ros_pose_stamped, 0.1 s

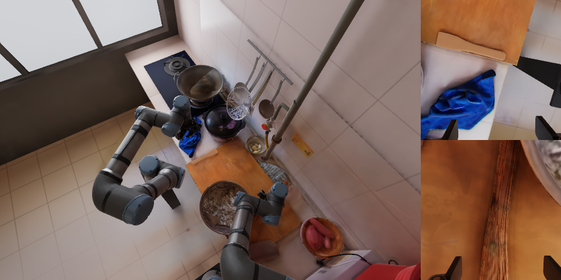R 481 -164 115, 3 -2 -100, -24 97 -3, 87. L 271 390 300, -1 0 -100, -97 -25 1, 85. Camera 58 -215 1419, 25 40 -88, 85 -52 0
right_pose: {position: {x: 0.4811, y: -0.1642, z: 0.1150}, orientation: {x: -0.121, y: 0.992, z: -0.013, w: 0.013}}
right_gripper: {position: 0.0875}
left_pose: {position: {x: 0.2712, y: 0.3905, z: 0.3001}, orientation: {x: 0.791, y: -0.612, z: -0.003, w: 0.002}}
left_gripper: {position: 0.0847}

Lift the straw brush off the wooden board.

right_pose: {position: {x: 0.4803, y: -0.1705, z: 0.0943}, orientation: {x: -0.065, y: 0.998, z: -0.001, w: 0.000}}
left_pose: {position: {x: 0.2714, y: 0.3908, z: 0.3002}, orientation: {x: 0.791, y: -0.612, z: -0.003, w: 0.001}}
left_gripper: {position: 0.0850}
